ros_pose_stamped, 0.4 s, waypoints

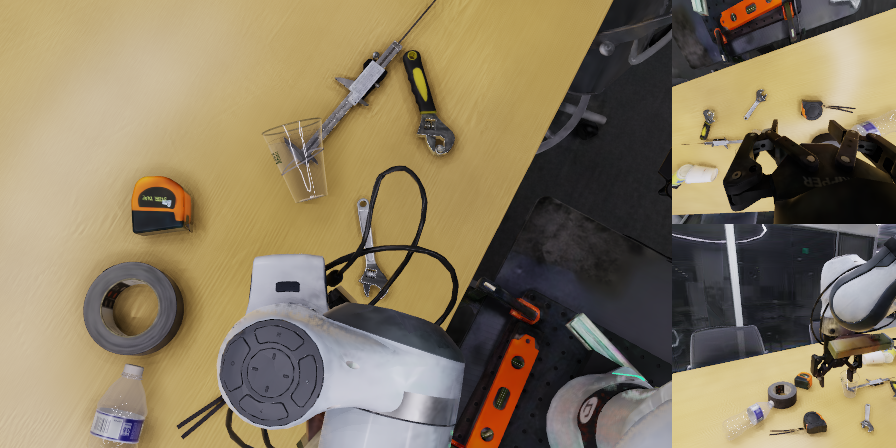R 392 117 197, 2 -8 -100, 23 97 -7, 84. Camera 346 121 1000, 10 -17 -98, -85 -52 0
pose: {position: {x: 0.3917, y: 0.1174, z: 0.1967}, orientation: {x: 0.114, y: 0.993, z: -0.040, w: 0.016}}
gripper: {position: 0.0837}

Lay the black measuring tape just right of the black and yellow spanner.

pose: {position: {x: 0.4413, y: 0.1594, z: 0.0795}, orientation: {x: 0.121, y: 0.993, z: -0.001, w: 0.001}}
gripper: {position: 0.0844}
